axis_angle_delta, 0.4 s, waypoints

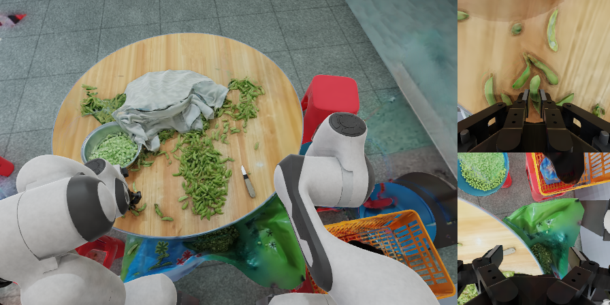R 326 -226 304, 0 1 -100, -100 0 0, 85. L 350 381 28, 0 0 -100, 34 -94 0, 13. Camera 6 -21 1063, 50 3 -87, 4 -100 -1

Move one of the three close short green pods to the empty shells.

right position: 0.0 0.0 0.0
left position: 0.0 0.0 -0.2; rotation: 0.12 -0.20 0.97 0.7
